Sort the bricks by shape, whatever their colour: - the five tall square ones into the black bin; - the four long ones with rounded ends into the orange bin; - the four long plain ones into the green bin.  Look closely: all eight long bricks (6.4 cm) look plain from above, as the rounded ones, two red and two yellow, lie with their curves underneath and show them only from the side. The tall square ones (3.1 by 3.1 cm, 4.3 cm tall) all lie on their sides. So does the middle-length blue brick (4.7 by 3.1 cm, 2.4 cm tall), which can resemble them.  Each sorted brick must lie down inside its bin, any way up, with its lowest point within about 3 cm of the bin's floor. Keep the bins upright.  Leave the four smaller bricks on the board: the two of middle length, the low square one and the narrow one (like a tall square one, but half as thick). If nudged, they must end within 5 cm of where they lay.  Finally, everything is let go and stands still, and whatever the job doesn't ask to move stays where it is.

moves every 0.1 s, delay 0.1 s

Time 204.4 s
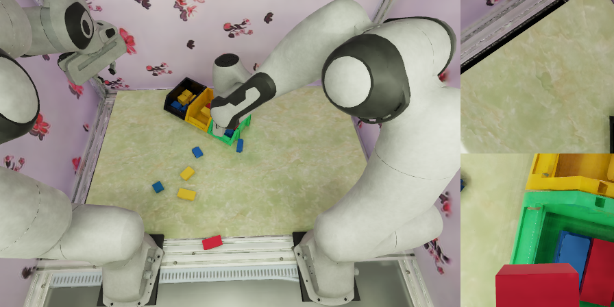C559 R500683397500600500536500593031e561560328 L402637404499600499554501584037e421545293

R508512536499517500490
R505515528500514500490
R502518518500511499490
R500520512500510499490
R499522508501507499490
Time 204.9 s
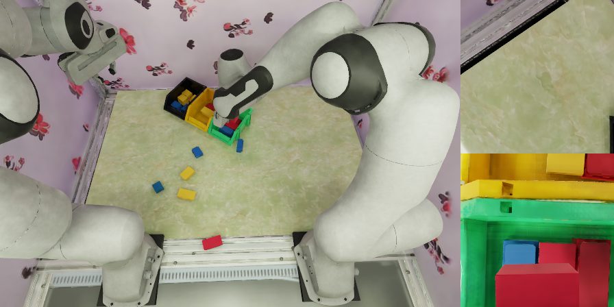C559 R503689406499600499550502587031e560565335 L402637404499600499554501584037e421545293

R498521506502505499490
R498519506503503499490
R499514506503502499490
R500510507504502499490
R501507507504501499490
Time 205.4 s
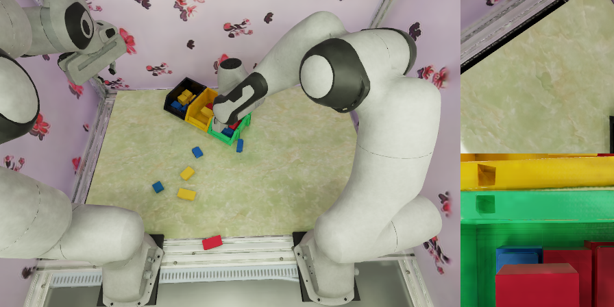C559 R502698405499600497553504585031e558570339 L402637404499600499554501584037e421545293

R501506507504501499490
R501505507504501498490
R501505507504501498490
R500505507504501498490
R500502507504501499490
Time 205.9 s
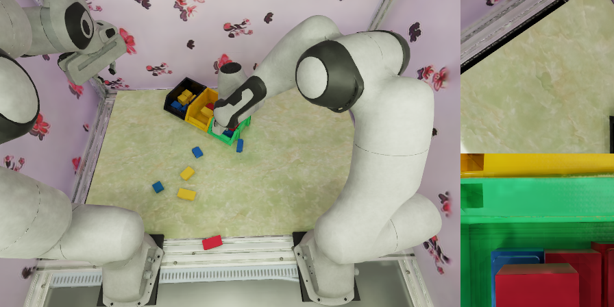C559 R502702405499600497553503585031e557572341 L402637404499600499554501584037e421545293

R501500508504501499490
R501498508504501499490
R502496508504501499490
R502496508504501499490
R502496507504501499490
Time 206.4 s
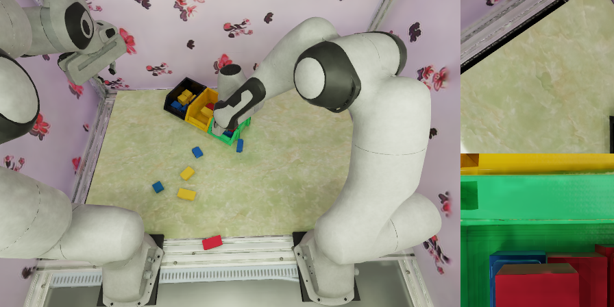C559 R501703405499600497553503585031e556573341 L402637404499600499554501584037e421545293

R502496506503501499514
R501497503501501499510
R501498501501501499509
hold
hold
